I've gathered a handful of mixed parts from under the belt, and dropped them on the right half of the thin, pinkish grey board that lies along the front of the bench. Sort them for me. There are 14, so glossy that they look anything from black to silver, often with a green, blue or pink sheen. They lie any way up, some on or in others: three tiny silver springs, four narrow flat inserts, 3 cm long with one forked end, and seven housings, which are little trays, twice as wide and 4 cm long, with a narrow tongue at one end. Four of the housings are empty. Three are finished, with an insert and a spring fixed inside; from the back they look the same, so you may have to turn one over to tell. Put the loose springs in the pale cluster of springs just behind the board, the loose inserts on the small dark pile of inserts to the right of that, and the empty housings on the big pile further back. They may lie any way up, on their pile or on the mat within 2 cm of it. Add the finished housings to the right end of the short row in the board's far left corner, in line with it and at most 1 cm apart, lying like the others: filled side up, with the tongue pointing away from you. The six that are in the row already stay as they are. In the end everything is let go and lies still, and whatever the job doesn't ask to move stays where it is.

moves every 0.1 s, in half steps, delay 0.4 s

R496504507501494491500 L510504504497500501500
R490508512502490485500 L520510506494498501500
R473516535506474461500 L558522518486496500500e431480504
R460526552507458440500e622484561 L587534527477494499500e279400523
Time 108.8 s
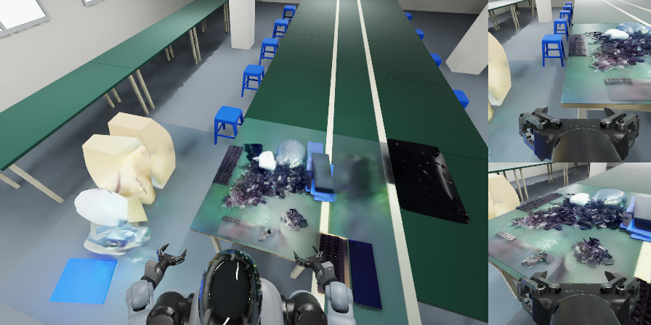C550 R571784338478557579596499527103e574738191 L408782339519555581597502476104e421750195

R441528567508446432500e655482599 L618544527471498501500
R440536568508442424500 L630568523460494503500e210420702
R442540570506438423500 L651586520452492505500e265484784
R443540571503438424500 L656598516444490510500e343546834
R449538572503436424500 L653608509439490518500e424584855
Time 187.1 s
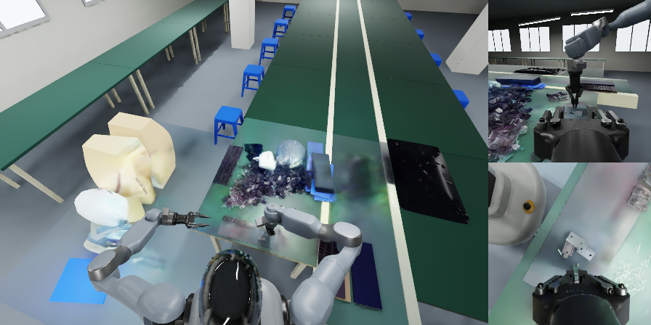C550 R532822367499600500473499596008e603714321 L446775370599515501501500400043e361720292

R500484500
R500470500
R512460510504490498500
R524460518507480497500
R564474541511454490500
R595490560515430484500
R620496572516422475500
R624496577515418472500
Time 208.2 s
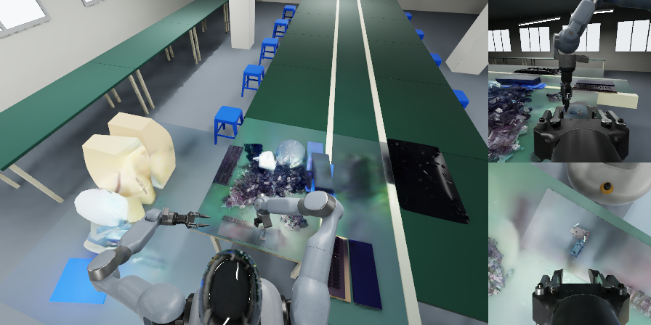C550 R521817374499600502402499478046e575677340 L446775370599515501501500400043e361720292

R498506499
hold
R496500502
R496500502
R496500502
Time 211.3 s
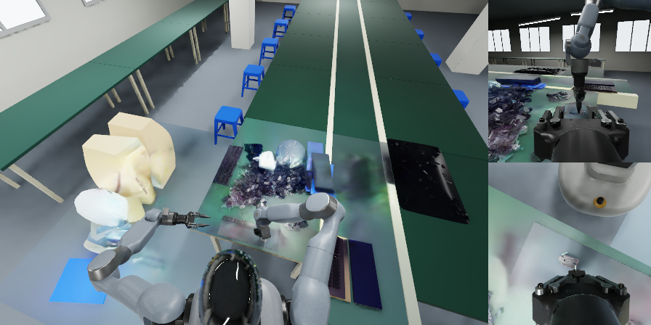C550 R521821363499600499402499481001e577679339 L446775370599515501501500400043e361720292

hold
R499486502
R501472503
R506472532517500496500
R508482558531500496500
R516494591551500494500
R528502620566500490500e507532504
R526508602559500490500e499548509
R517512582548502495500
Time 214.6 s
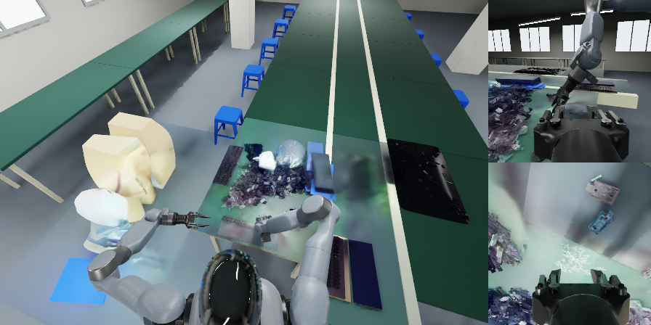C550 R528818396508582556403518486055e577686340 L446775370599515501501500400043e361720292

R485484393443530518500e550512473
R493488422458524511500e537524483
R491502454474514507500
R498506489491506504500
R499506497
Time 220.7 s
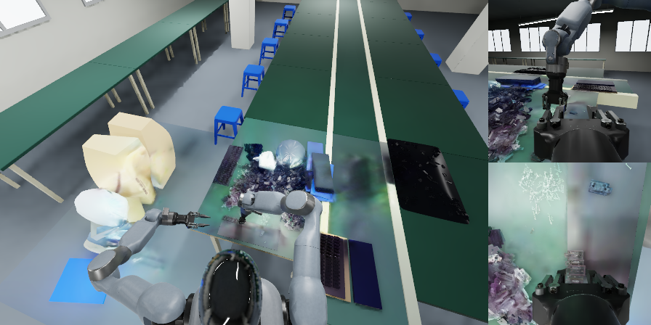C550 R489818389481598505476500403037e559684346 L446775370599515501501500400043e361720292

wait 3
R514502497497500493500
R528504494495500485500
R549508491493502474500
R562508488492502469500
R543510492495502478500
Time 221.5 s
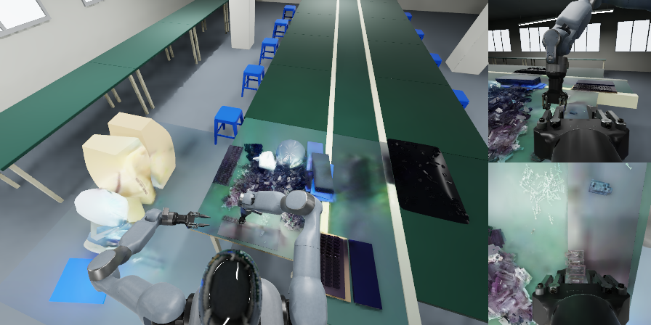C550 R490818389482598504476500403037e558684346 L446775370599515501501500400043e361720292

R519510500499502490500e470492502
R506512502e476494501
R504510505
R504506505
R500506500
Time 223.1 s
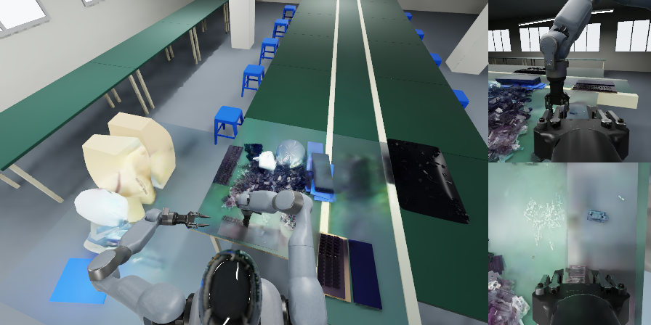C550 R500822387501600499474500403045e549682346 L446775370599515501501500400043e361720292

R500496500
R501476498
R502456497500498500500
R517464477499482502500
R530484457499466502500e516454489
R560502420497442498500e530450483
R575506396498424499500
R583508380496422500500
R582508379496422500500
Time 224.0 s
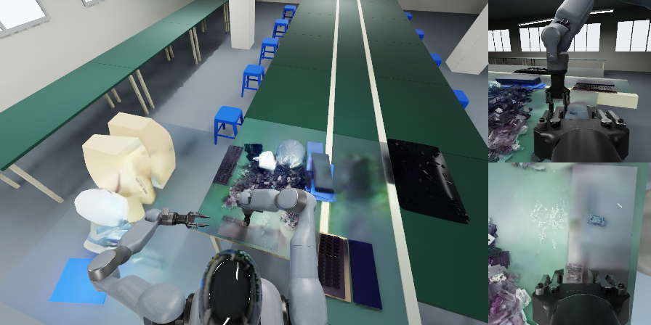C550 R503816383501600500487500401045e552674344 L446775370599515501501500400043e361720292

R562504407496440500500e554482482
R545502429497460498500e556498486
R515506465499480502500
R502510482499494502500
R502508497
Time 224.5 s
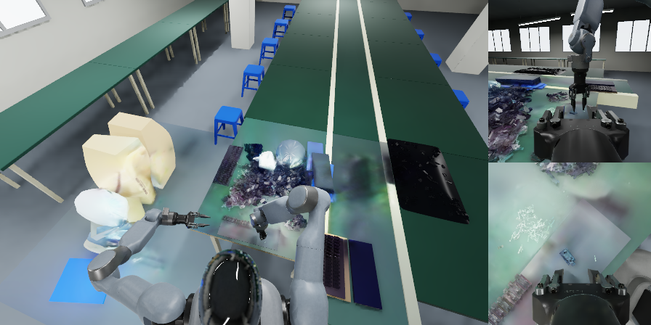C550 R520817362501600501547500412045e559664340 L446775370599515501501500400043e361720292

R501506498e523518501
Re523516498
hold
hold
hold
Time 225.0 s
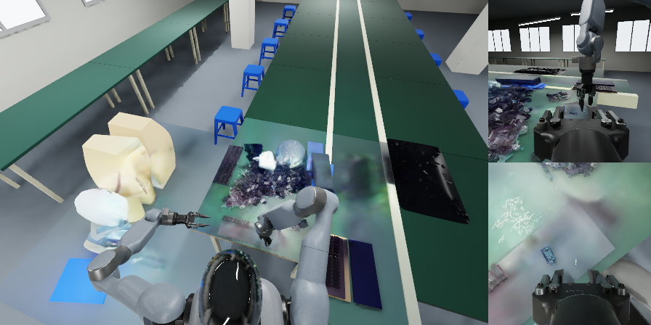C550 R524819356502600500559499419045e566665339 L446775370599515501501500400043e361720292

hold
R510502506500498500494
R520504513500498500494
R520508510498500499488
R511508505498500499488
R504512500500498500488e516520501
R504516498500500500488e518524502
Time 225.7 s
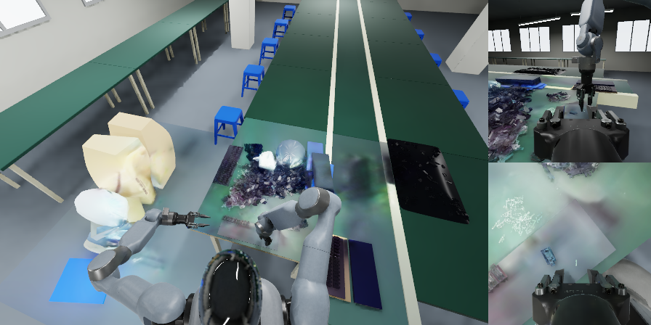C550 R525820357501600500559500420040e569667339 L446775370599515501501500400043e361720292

R499512497500502500488
R497506501500500500488
R498504499500500500492
hold
hold
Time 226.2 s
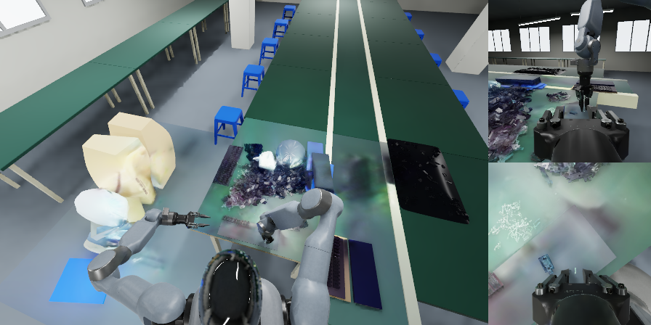C550 R527822357501600500559499419020e571669339 L446775370599515501501500400043e361720292

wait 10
R499502497500500500495
R499502497500500500495
R499502497499498502494
R500500500500498500495
R502486501
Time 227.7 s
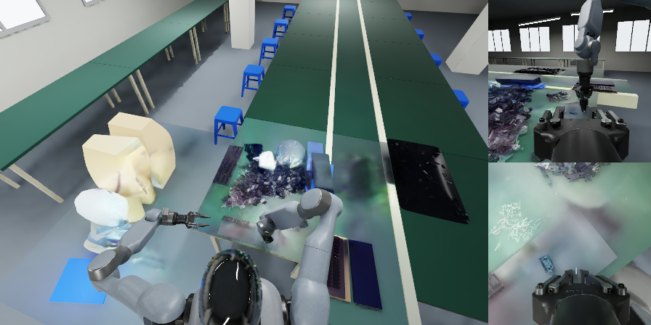C550 R527822358502600500559499419011e571670339 L446775370599515501501500400043e361720292

R502474501500502500500
R502472511504520500500e529492488
R502478520510536499500e536504488
R500488531517562504504
R500498540525584506500
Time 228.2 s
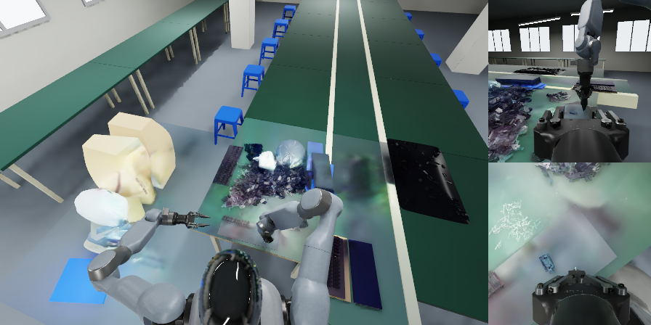C550 R527820357502600500559499419001e573670339 L446775370599515501501500400043e361720292

R505502544527592510500
R501502543525592516500e548560488
R502502546527592522500e541558484
R504500557533596523500
R507504552533598530500
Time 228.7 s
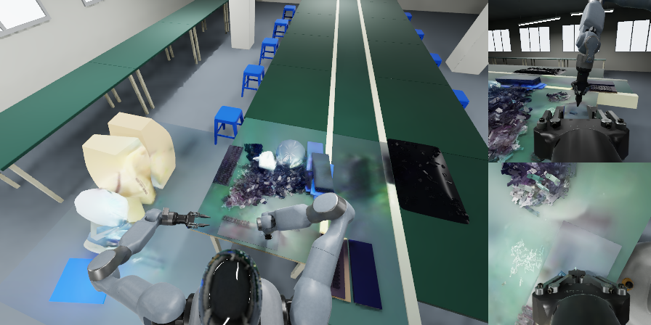C550 R529817366504599515509515401001e584676335 L446775370599515501501500400043e361720292

R507504549532598535500
R508502548530592538500e523564479
R506502551533586542500e517566480
R508502543527568536500
R507506530520554532500
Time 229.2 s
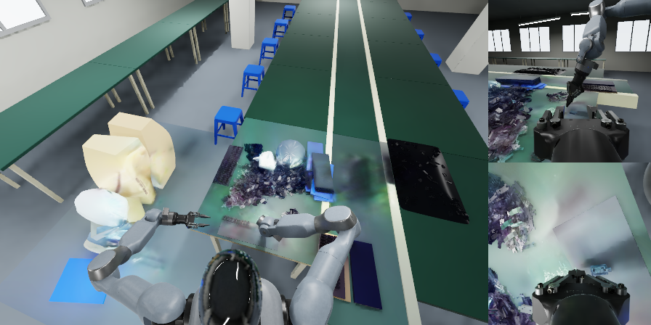C550 R531818381506591540423529444001e596696330 L446775370599515501501500400043e361720292

R503508521513532517500
R505516508505512508500
R500510504
R501502506
R501498506
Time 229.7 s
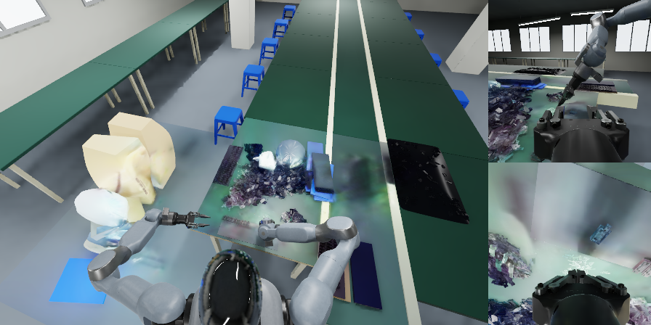C550 R532818389507583555401510497002e599709326 L446775370599515501501500400043e361720292

R500498504
R500498504
hold
hold
hold
hold
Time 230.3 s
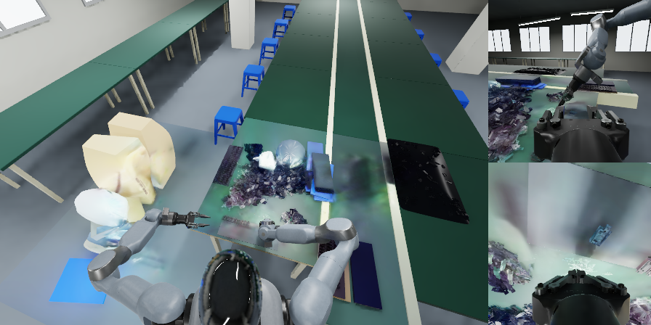C550 R532821390507583556400508500002e599711325 L446775370599515501501500400043e361720292

R500500500500500500535
R500500500500500500535
R500500500500500500527
R500500500500500500508
hold
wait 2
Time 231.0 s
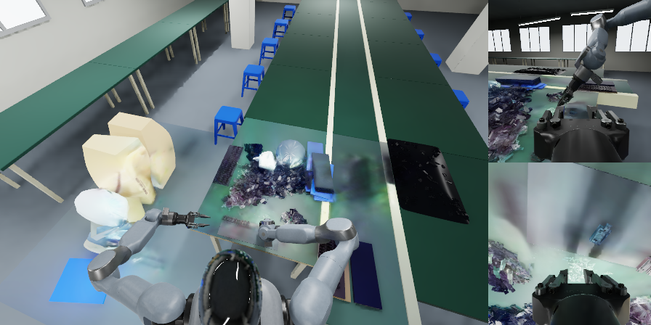C550 R532820390507583556400508500035e599711325 L446775370599515501501500400043e361720292

hold
R500488500
R500478500
R492482483483512508500
R484492466468522517500
R474490455452540524500
R470496439433556526500
R467492455442550520500
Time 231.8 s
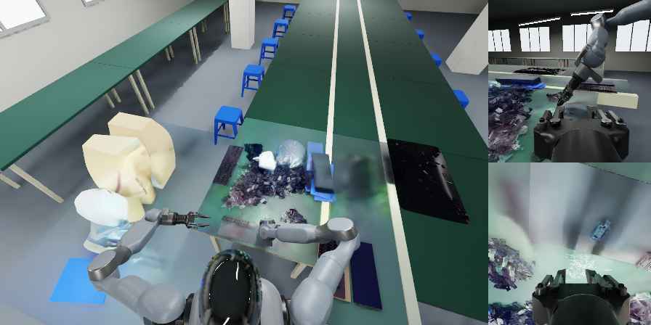C550 R531819387507586551400505504036e599710326 L446775370599515501501500400043e361720292

R482496469455538512500e477522514
R493506481475520506500e486516508
R499510497493508500500
R499510497
R499508494
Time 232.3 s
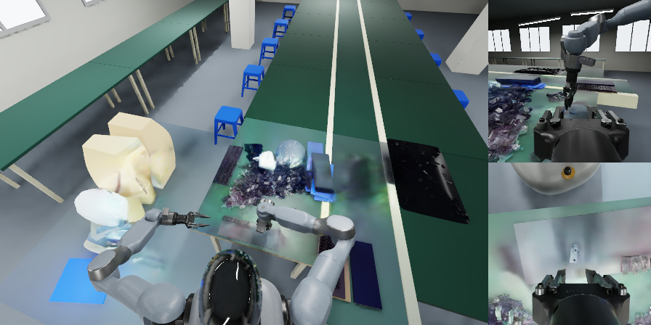C550 R524817373499600503409498542036e597711327 L446775370599515501501500400043e361720292

R500504496
R500502496e498490503
R500502496e498490503
hold
hold
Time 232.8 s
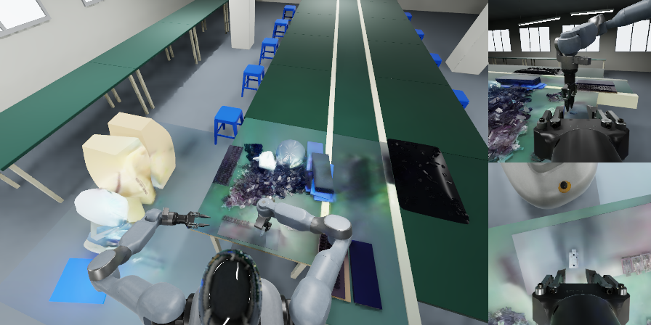C550 R524818373499600500411499546036e595713328 L446775370599515501501500400043e361720292

hold
hold
hold
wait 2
R495502490499500502494
R489506476501500503494
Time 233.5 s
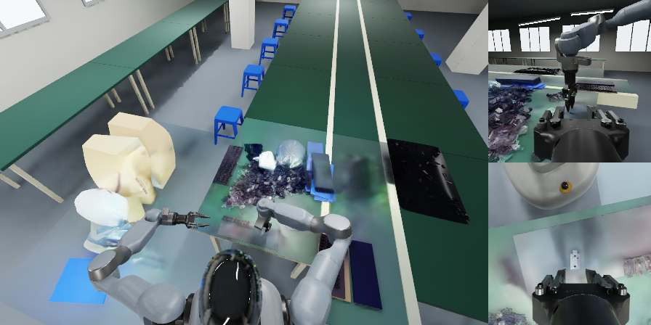C550 R524819373499600499411500545036e595712329 L446775370599515501501500400043e361720292

R492508479500500500494
R496510483
R499512494
R502516497
R503512499e498492503
R503508499e498488503
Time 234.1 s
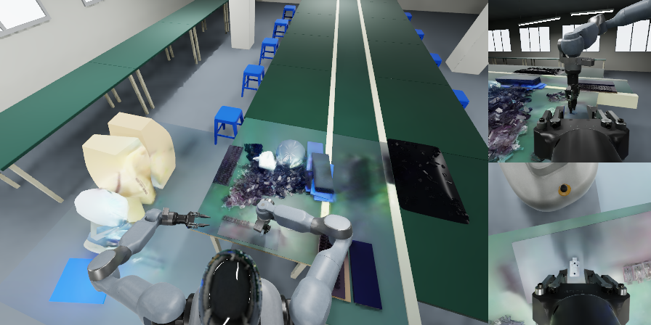C550 R522820370498600500411499546030e595712328 L446775370599515501501500400043e361720292

hold
hold
hold
hold
R502500501500500500494
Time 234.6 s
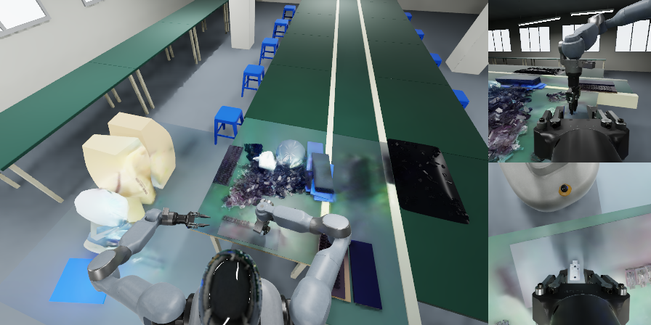C550 R522822369499600499411499545029e594712329 L446775370599515501501500400043e361720292

R502500501500500500494
R503500499500500500488
R503500499500500500488
R502500501500500500489
R500500500500500500491
R500500500500500500494
R500500500500500500494
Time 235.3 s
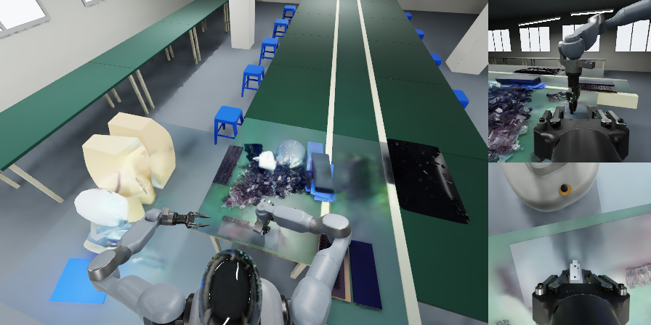C550 R522822369499600499411499545019e594712329 L446775370599515501501500400043e361720292

R500500500500500500504
hold
R499486502
R499472502
R487468527506496502500
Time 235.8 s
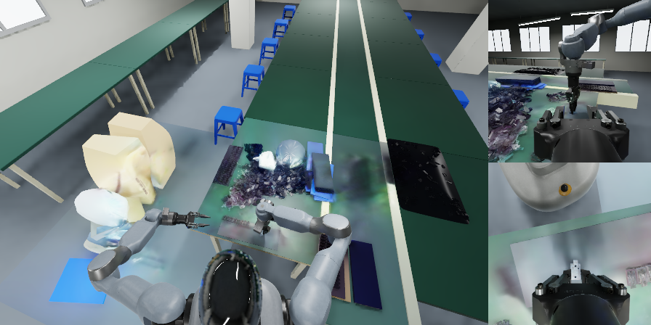C550 R522822369499600499411499545017e594711329 L446775370599515501501500400043e361720292

R478474553510494504500
R464482591517490504500
R458486622521488504500
R452486635524486503500
R456486640525488502500
R454488636525488502500e439520525
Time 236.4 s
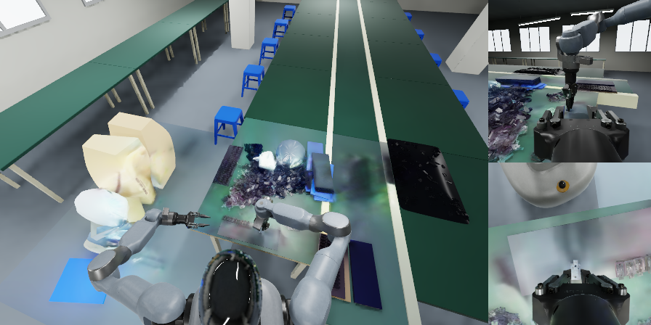C550 R520817376498600504409497542017e592710331 L446775370599515501501500400043e361720292

R455488637525488502500e437526524
R462494611519492503500
R470494592516494501500
R486504555509496501500
R495516523
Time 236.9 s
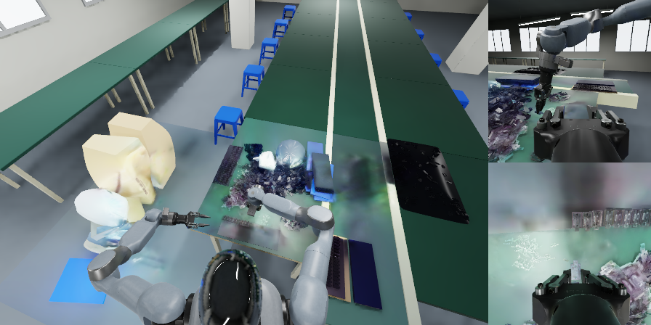C550 R508814410494597525405487527017e579711338 L446775370599515501501500400043e361720292

R504518505
R497510501
hold
hold
hold
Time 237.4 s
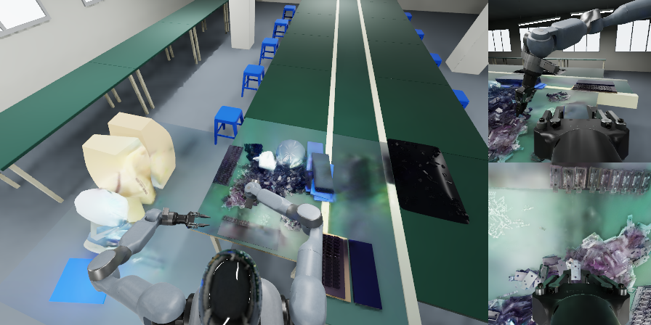C550 R503815425492594534404484522018e569714341 L446775370599515501501500400043e361720292

hold
hold
hold
hold
R500500500500500500514
R500500500500500500514
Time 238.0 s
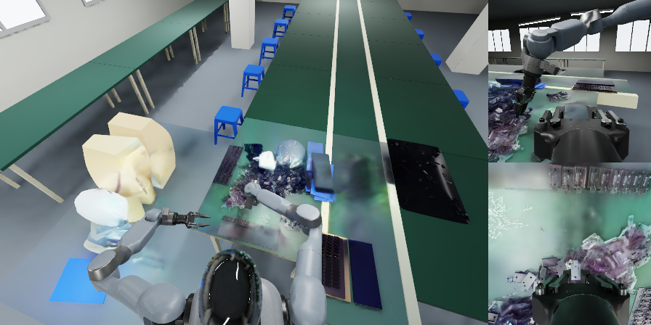C550 R502816426492594533404484521018e569714342 L446775370599515501501500400043e361720292

R500500500500500500511
hold
hold
hold
hold
R500490500
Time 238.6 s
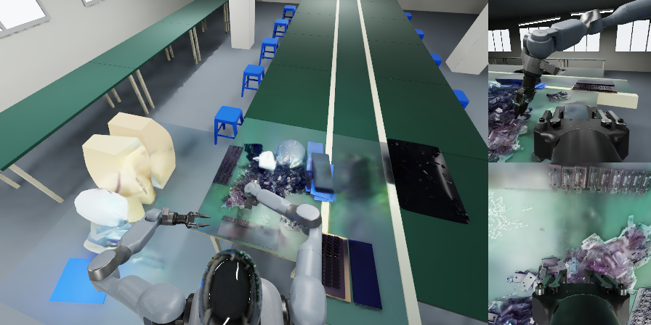C550 R502816426492594533404484521031e569714342 L446775370599515501501500400043e361720292

R500480500
R508474488498496496500
R513474475496492495500
R526466448492484490500
R540462426490478486500
R538458425489476488500
R534462427489478488500
R524470447492484490500e535484486
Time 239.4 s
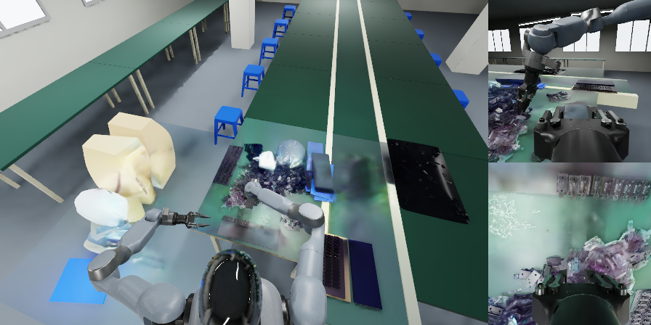C550 R505812421493595531402488517031e572711341 L446775370599515501501500400043e361720292

R516478460494488494500e526492488
R507488478497492498500
R506492490
R502494497
R503496499
